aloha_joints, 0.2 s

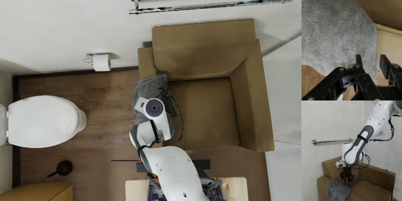R joints 12 22 3 -130 1 153 -91, 514 134 19, -1 -2 -100, -96 -28 1, 33. Camera 464 159 1105, 11 -1 -99, -5 -100 1
[0.216, 0.389, 0.051, -2.275, 0.016, 2.663, -1.595, 0.38]

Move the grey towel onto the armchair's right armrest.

[0.213, 0.429, 0.063, -2.245, 0.017, 2.681, -1.623, 0.38]
